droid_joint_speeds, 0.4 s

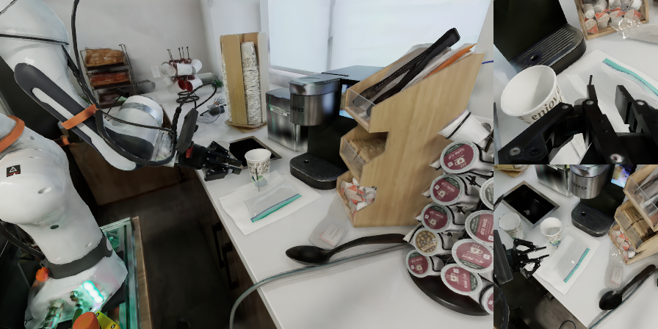R joints 10 -26 4 -171 -130 143 -6, 427 25 134, 86 -28 -43, -44 -83 -34, 26. Camera 225 -552 477, 33 81 -49, 90 -42 -9

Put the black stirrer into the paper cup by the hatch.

[-0.04, 0.10, 0.05, 0.02, -0.07, -0.05, 0.11, 0.71]
